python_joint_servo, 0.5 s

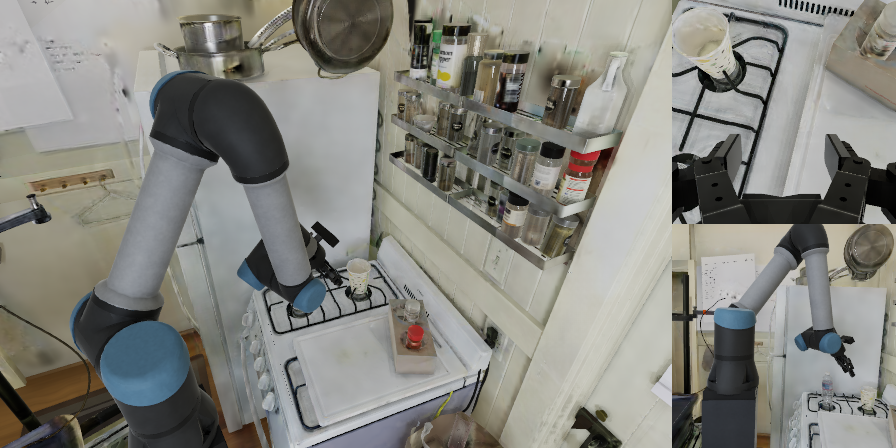R joints -165 -55 133 -200 -98 12, 491 238 273, 53 0 -85, 1 -100 0, 57. Camera 41 -473 999, 46 70 -54, 84 -55 0
arm.servo_j([-2.876, -0.959, 2.327, -3.489, -1.707, 0.212])
arm.gripper.move(0.057)

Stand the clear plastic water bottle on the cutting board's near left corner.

arm.servo_j([-2.595, -1.023, 2.185, -3.153, -1.813, 0.490])
